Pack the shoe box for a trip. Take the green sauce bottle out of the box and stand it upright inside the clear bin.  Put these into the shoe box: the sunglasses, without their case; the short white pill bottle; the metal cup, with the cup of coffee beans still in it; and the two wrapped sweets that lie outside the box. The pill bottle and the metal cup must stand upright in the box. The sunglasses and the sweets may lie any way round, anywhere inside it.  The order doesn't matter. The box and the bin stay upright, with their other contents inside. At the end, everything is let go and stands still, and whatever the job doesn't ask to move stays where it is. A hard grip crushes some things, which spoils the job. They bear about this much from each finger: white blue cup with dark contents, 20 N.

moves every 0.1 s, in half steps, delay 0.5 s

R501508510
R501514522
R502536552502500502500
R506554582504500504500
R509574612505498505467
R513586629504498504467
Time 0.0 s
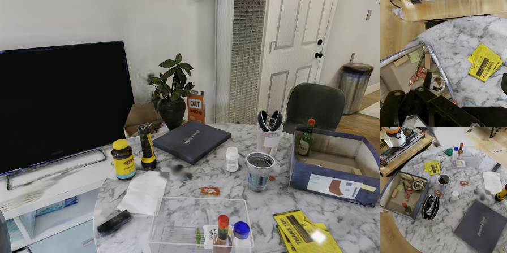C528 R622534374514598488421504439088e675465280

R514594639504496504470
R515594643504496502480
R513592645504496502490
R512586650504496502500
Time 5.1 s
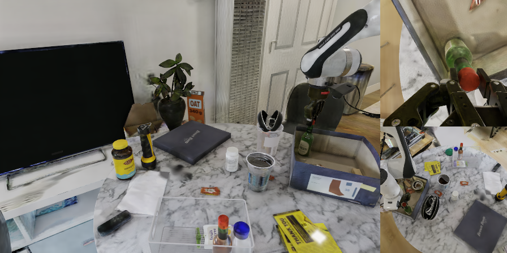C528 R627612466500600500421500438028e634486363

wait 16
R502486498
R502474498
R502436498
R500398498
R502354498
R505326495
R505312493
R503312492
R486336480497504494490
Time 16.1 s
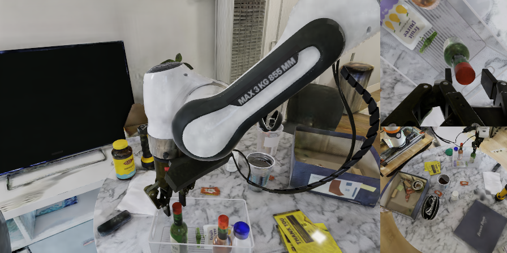C528 R486610352500600500422500438049e591493327

hold
hold
hold
hold
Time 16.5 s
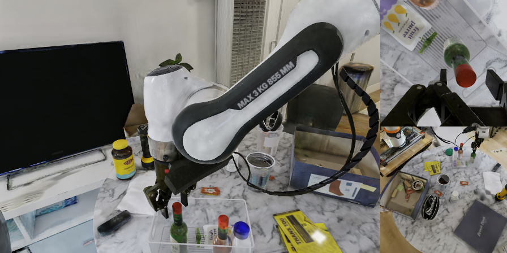C528 R486612352500600500421500438056e591494327

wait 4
R502490498500498500500
R502478498500496500500
R502446500500490500500
R506414501500484498500
R518400512500476498500
R528398519500470496500
R543430537498466496507
R552462552498464496507
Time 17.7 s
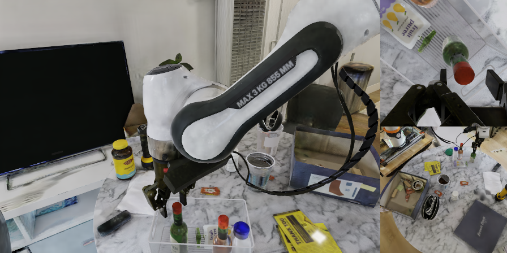C528 R485611352499600500421499438056e591493327

R565512573496462496505
R577550586496458496500
R581574593496456496500
R576586596498456500500
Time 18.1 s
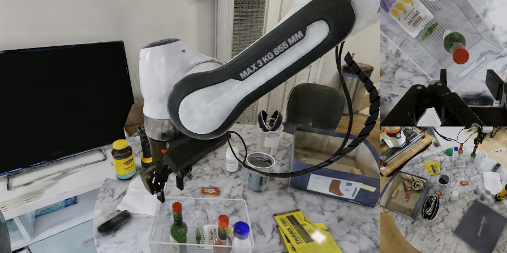C528 R484599354498600502427500432056e594490327

R570592594498456502500
R565594593498456502500
R563592591498456502500
R559590594498456502500
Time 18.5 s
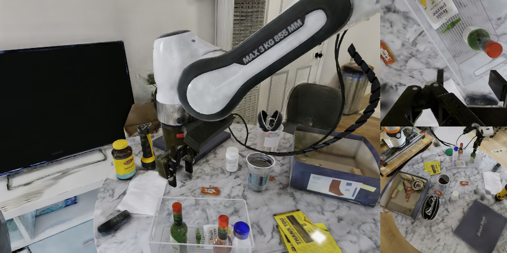C528 R492599366500600501439501421063e597488331

R557588594498454504500
R558588596496454504500
R551582589496458504500
R542574584496462504500
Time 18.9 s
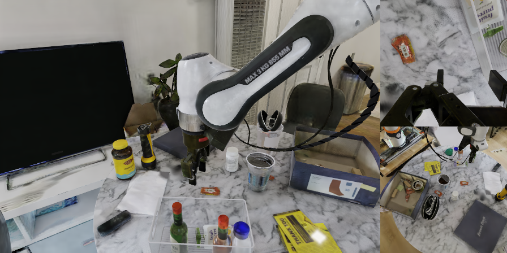C528 R503613383501600501455501411063e599491339

R524554564498470504500
R509538543498476504500
R494520521498482504500
R489506507498486504500
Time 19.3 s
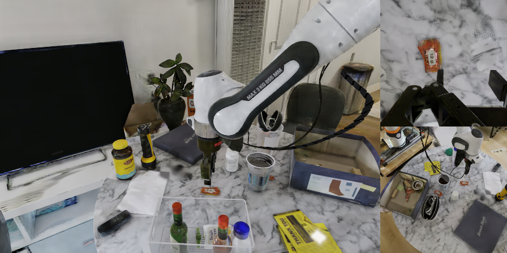C528 R513626398502600500474501404063e600497348

R486500502498490504500
R490498501498492504500
R494498501498494504500
R496500502498494504500
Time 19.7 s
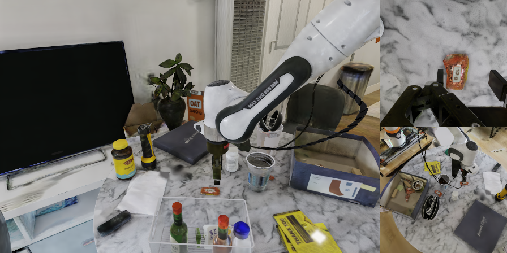C528 R520635408502600500485500401063e601503354

R496500502500494504500
hold
hold
hold
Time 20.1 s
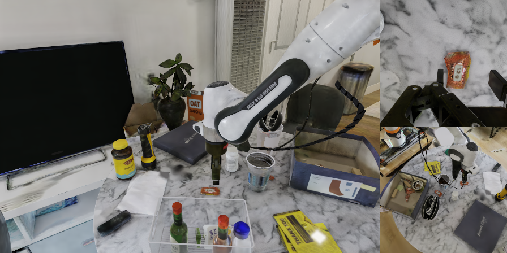C528 R519636409501600500488500401063e601504355

hold
hold
hold
R504500498
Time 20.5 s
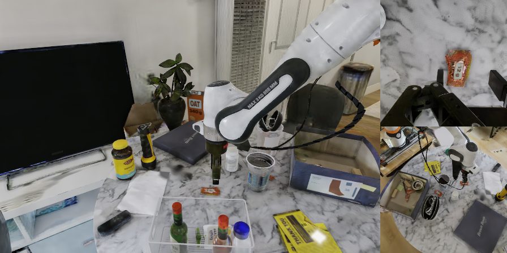C528 R518636409500600500490500400063e601505356

R504500498
R504500498
R504500498
R504498500
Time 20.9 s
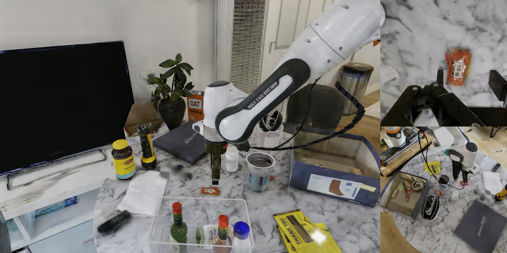C528 R518636409499600500491500400063e601505356

R504498500
R502496500
R502496500
R502496502
R502496502
R502496500
R502496500
R502510502
R502524502500498498500
R502550504
R501576506500494498500
R497584506
R491582507
R485564510
R481544512
R479532513
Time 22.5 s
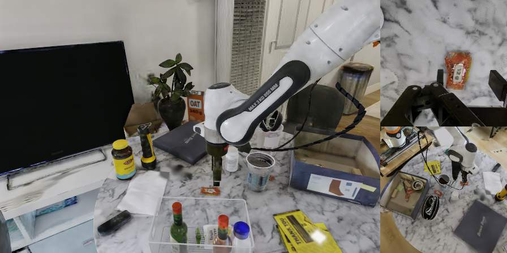C528 R519638409500600500491500400063e601506356

R479526513
R481526510
R483528510
R485530510
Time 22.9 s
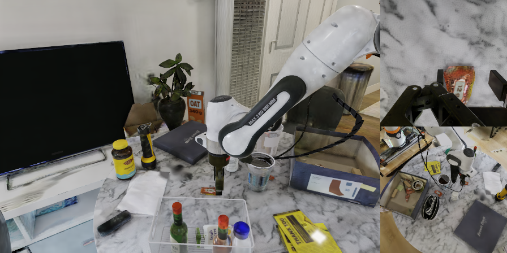C528 R521648408501600499492499400063e600511358

R485530510
R485526510
R485522510
R485518510
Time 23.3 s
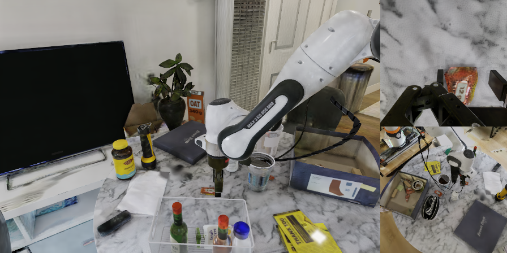C528 R520650408501600499492499400063e599513358

R485516510
R487514508500498502464
R491512505500498500464
R496512500498500500467
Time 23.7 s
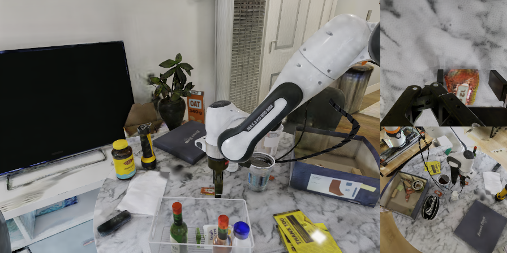C528 R520652408501600499492499400063e599514359

R503510494498500500477e498506500
R500500500500500500500
R500500500500500500504
hold
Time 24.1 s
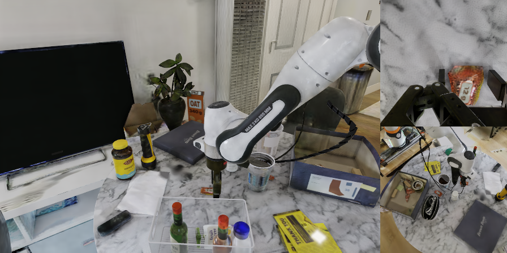C528 R519652410500600500493500400054e598516359

hold
hold
R506504497
R508510497496502500500
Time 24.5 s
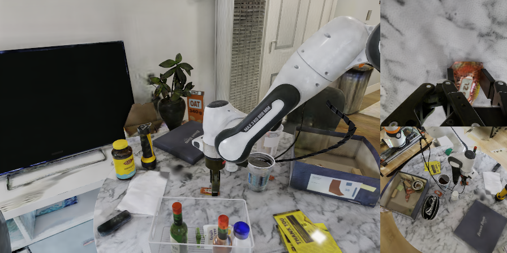C528 R518651410500600501494501400039e598516358

R508510497496502500482
R508510497496502500482
R510510497496502500485
R510510497496502500486
R510510497496502500487
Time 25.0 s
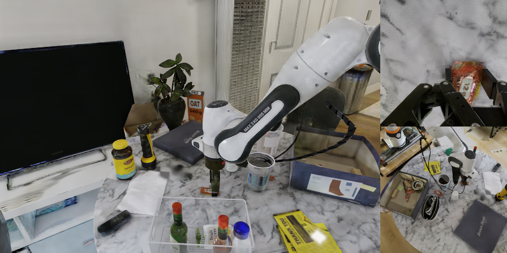C528 R517651410500600501494501400044e598516358

R510510497496502500487
R510510497
R510510497
R510510497
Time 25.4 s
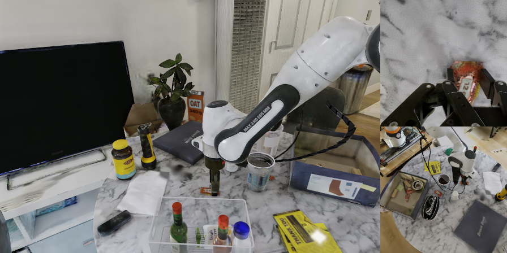C528 R517651410500600501494501400039e598515358

R510510497
R510510497
R510510497
R510510497
R510510497
R510510497
R510510497
R510510497
R510510497
R510498497
R510486497
R510448497
R510412497
R509366495
R517332488496502496490
R524322479494502497490
R531326472492502497490
R555358467492502497490
R575388469491502495490
R611422471491502495490
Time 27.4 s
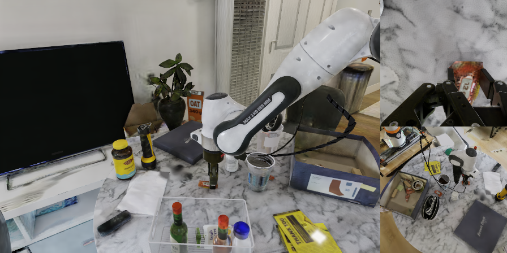C528 R515643413498600503494502400038e599511357

R640442473492502497490
R666450472492502497490
R676450473
R680446471
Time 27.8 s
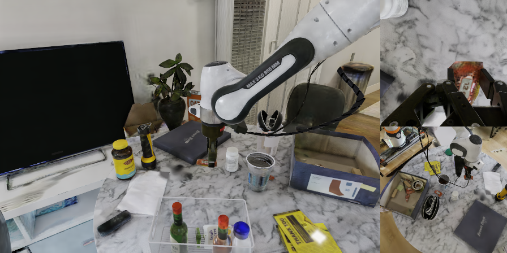C528 R515620414498600503493503400038e604498353

R680444469
R677444465
R675444465
R673446465
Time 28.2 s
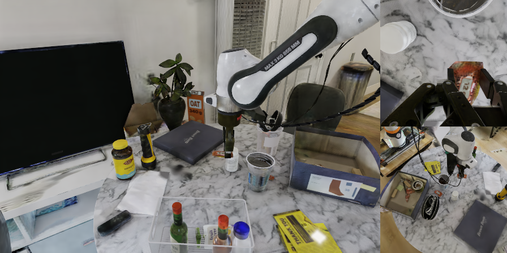C528 R532613415500600501492501400038e613487351

R673448467500502502490
R672450470
R672450470
R670452470
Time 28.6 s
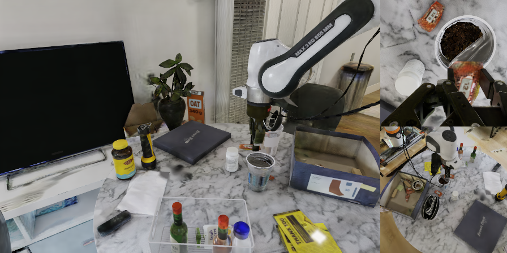C528 R556607417501600499491499400038e625477347

R668452472
R666454472
R662454473502502502490
R660454471
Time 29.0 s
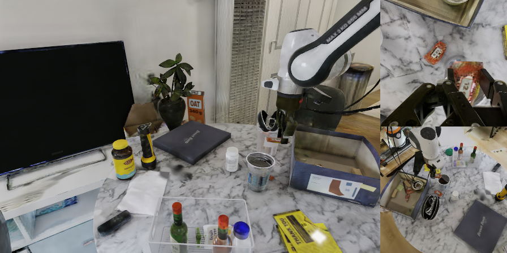C528 R580602418501600499491499400038e635468339

R657456469
R643462467
R627468465
R592494463496502502490
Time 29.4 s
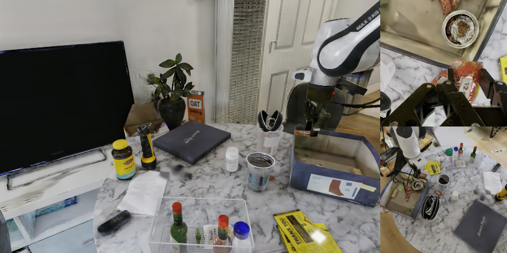C528 R604596419501600499490499400038e643463330

R566518462
R534564462
R514600468
R503636475
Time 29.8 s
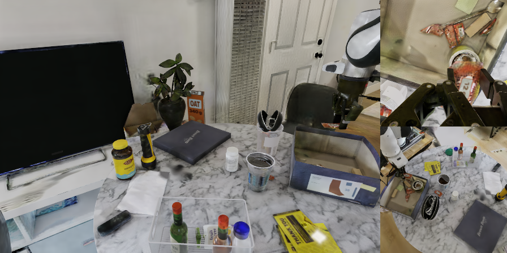C528 R628591421501600501490501401038e649461324

R500658480
R500668482
R496668484
R494664487
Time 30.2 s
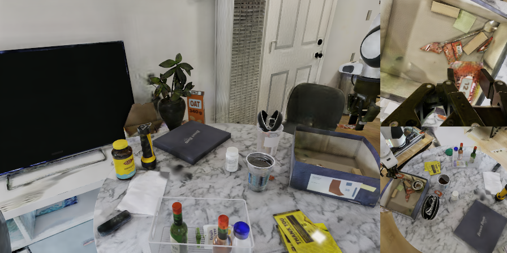C528 R638594419500600501489501401038e651461324

R493658491
R492630497
R492606501
R492572503
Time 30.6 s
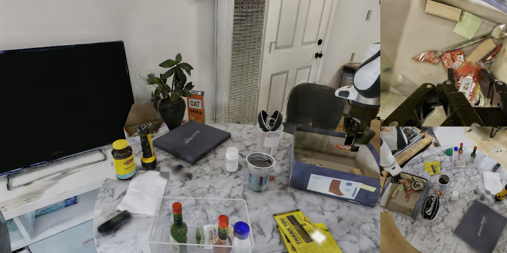C528 R640615417500600501489501401038e648466338

R494548503
R494522501
R494506499
R491498495500504504514
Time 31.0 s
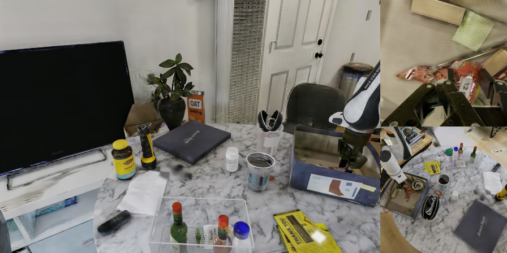C528 R639638416501600500489500401038e645477355

R491494493500504504512
R491494491498504504512
R495494491
R499494492
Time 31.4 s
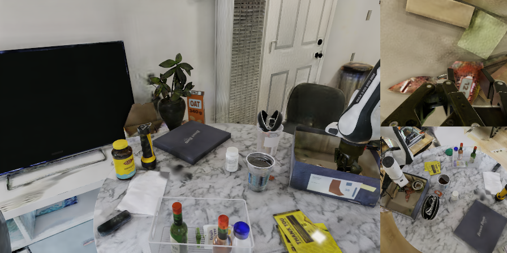C528 R640646416501600500489500401038e644483363

R501494492
R501494492
R499494492
R499494492
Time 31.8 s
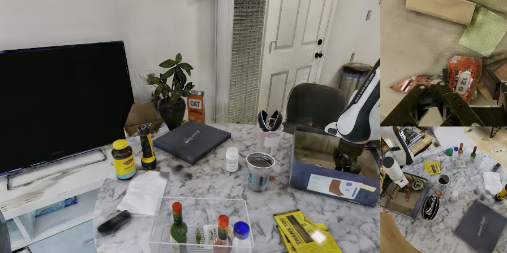C528 R639647417500600500488500401050e644484363

R499494494
R500494496
hold
hold
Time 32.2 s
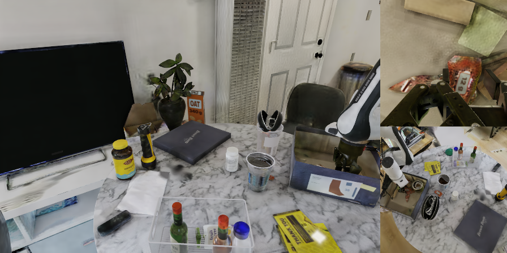C528 R639647417499600499487499401050e645484363

hold
hold
hold
R500490500
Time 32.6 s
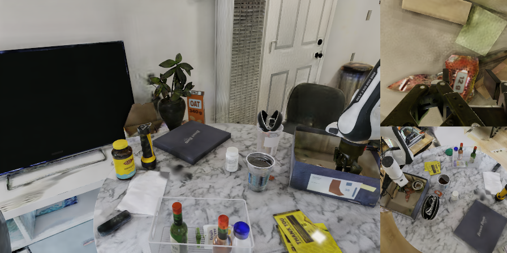C528 R639646416499600499488499401050e645483363

R500478500
R497442506500502500500
R493412509500506500500
R482378520502518500500
R471358530502532498500
R455356544502548498500
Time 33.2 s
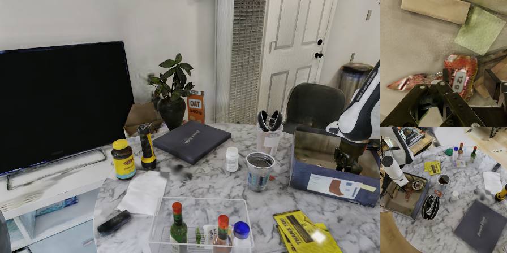C528 R639645416499600499488499401050e645482361

R442362555500558498500
R430380573500570498478
R428396587500578496478
R425416597500586496481
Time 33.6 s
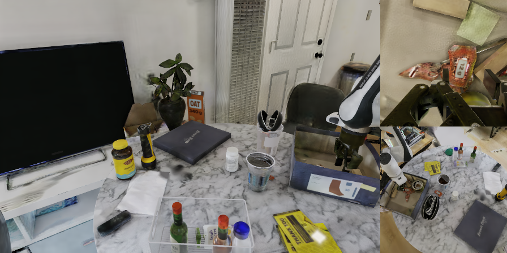C528 R637634418499600499484499401050e645476355

R424432606499590494492
R423446612499592492500
R421458618499592492500
R422468624497592492500
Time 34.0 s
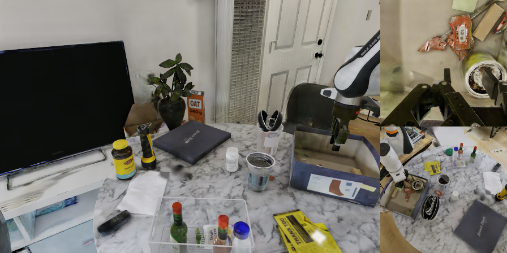C528 R627613425497600499457498410041e644468342

R422476626497592492500
R420480628497594492500
R417482631497594492500
R415488629497594492500
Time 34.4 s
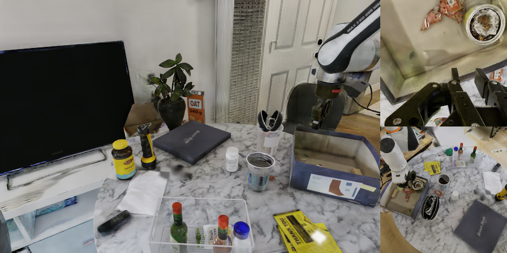C528 R614599437496600500423497436028e641468341

R415492629499594492500
R425508618499582492500
R436522606499570492500
R459538583499550492500
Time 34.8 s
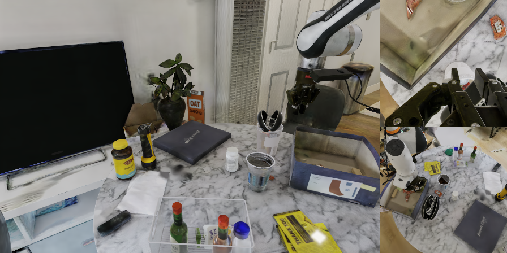C528 R601590451496600500403497476028e635473348

R477548563501534492500
R493544545501522492500
R500536532501514492500
R503524526501510492500
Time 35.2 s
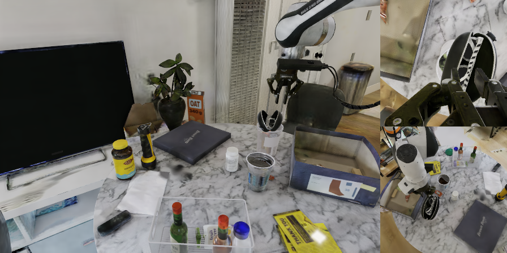C528 R588585464496600499402497519028e628482356

R505518522501508494500
R504518520501508494500
R506520517501508494500
R504520516501506494500
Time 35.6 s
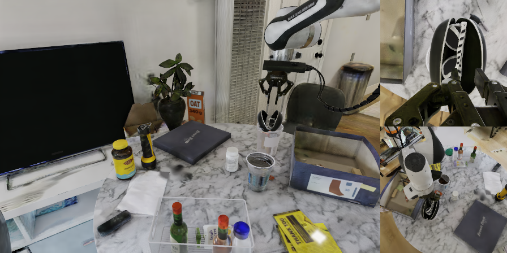C528 R584588471497600499406498533028e624489361

R501516512500504496500
R501510508
R502502504
R504496502
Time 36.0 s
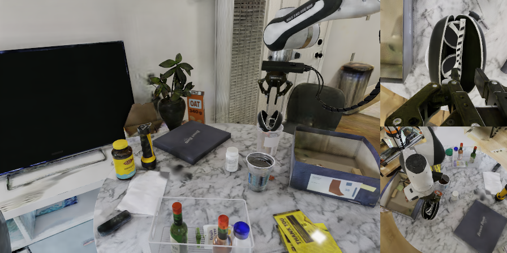C528 R584589472498600499406498535028e623491362

R504494500
R502494498
R502498496
R502498496
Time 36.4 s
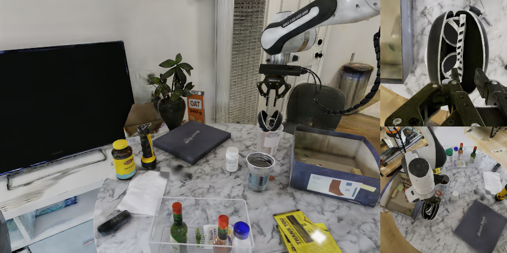C528 R584592474500600499407500537028e622494364

R502500496
R502500496
R502500496
R502500496
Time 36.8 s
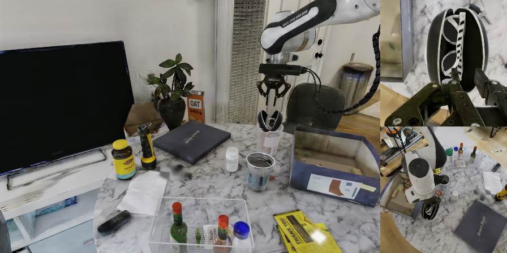C528 R584591474500600499407500537028e622494364

R502500496
R502500496
R502500496
R502500496
R502498496
R502498498
R502498498
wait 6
R498508498
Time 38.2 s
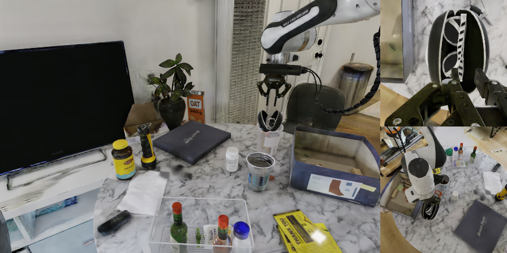C528 R584591474500600499407500537028e622494364

R495516493502498500500
R492536487502496500500
R488552483504494500500
R490556487504494500500
R493556493
R496544500
R499536508
